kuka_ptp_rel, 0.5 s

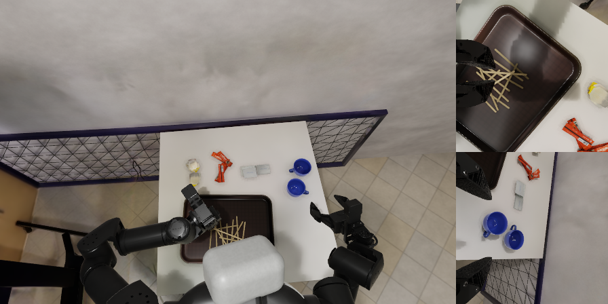R joints 18 -7 -29 -152 19 71 60, 377 -351 245, 79 19 -59, 24 -97 1, 92. L joints -52 47 -78 -133 141 -26 89, 316 85 158, 9 -6 -99, 54 -84 10, 17. Camera 73 20 1316, 44 -1 -90, -4 -100 -1

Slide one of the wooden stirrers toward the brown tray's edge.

L: PTP_REL {A1 -5.47, A2 -14.16, A3 -10.46, A4 6.86, A5 5.56, A6 -23.75, A7 -3.30}
L: GRIP(17.0)
